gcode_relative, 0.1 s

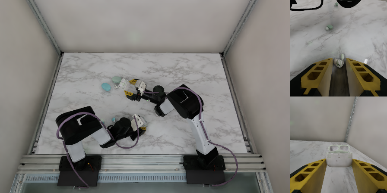R 386 83 115, 40 91 8, 89 -41 19, 58. L 197 1 12, 47 -70 -54, -83 -55 0, 30. Camera -164 1 956, 50 -1 -86, -1 -100 1

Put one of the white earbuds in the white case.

T1 G91 G1 X0.0 Y0.0 Z0.0 A0.0 B0.0 C0.0 S47.3
T2 G91 G1 X0.0 Y0.0 Z0.0 A0.0 B0.0 C0.0 S28.0
